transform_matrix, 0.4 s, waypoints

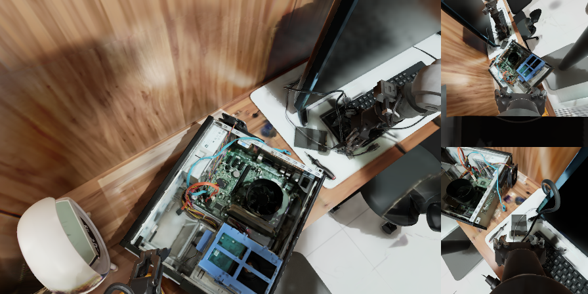R 517 -401 62, 25 26 -93, 72 -70 0, 80. L 432 150 303, 26 -37 -89, -88 30 -38, 88. Camera 396 90 809, 34 -23 -91, -55 -83 1
right matrix: 0.651 0.717 0.249 0.517 0.668 -0.697 0.262 -0.401 0.362 -0.004 -0.932 0.062; gripper: 0.080
left matrix: -0.409 -0.875 0.258 0.432 -0.877 0.300 -0.374 0.150 0.250 -0.379 -0.891 0.303; gripper: 0.088

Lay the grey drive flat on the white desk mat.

right matrix: 0.650 0.714 0.261 0.490 0.661 -0.700 0.271 -0.406 0.376 -0.004 -0.927 0.118
left matrix: -0.409 -0.875 0.257 0.432 -0.877 0.301 -0.374 0.150 0.250 -0.378 -0.891 0.303; gripper: 0.089
